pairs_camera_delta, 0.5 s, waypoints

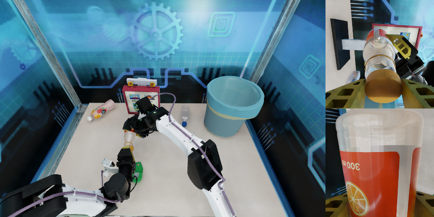R -159 115 775, -67 39 63, 73 48 48, 53. L -152 187 698, -2 -71 70, -8 -70 -71, 38. Camera 807, -1 -69 -72

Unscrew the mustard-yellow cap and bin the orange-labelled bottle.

R: position x=+1 y=-6 z=+1 rotation rx=+1.4 ry=+0.6 rz=+0.8 grip=-39 | L: position x=-7 y=+5 z=-5 rotation rx=-0.2 ry=-0.4 rz=-0.6 grip=-38
